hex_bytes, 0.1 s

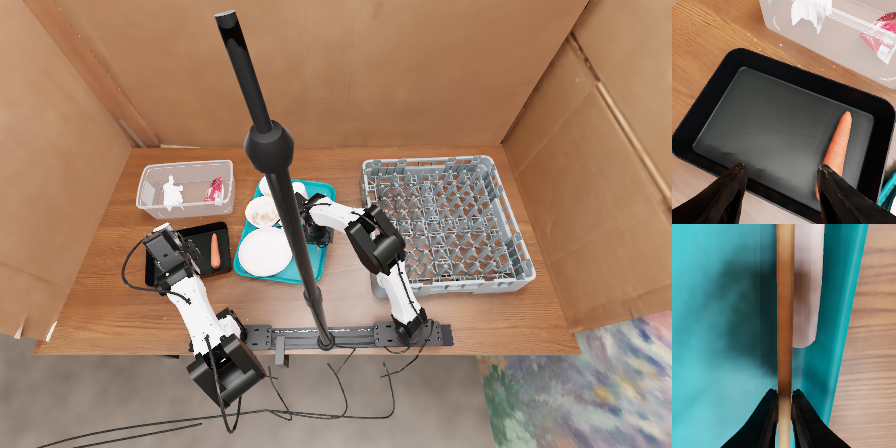R -43 988 470, 4 100 9, 100 -3 -8, 6. L -438 844 364, -43 71 56, 80 0 60, 42. Camera 1018, 1 88 48, 100 -1 0

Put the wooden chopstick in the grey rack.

8038187C57E27DE7FBFFF8008008008008008008D4
